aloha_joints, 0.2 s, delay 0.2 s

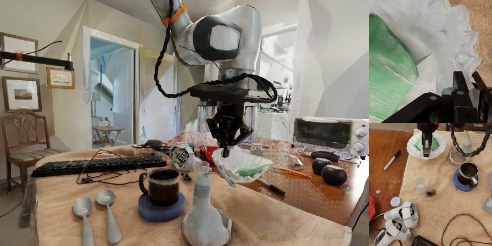R joints -22 17 7 -121 10 138 -25, 566 -126 123, 4 15 -99, -5 99 15, 6. Camera 159 -415 242, 66 74 -9, 75 -66 2
[-0.389, 0.299, 0.124, -2.107, 0.168, 2.410, -0.444, 0.07]

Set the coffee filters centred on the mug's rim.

[-0.355, 0.068, 0.158, -2.324, 0.190, 2.386, -0.383, 0.00]
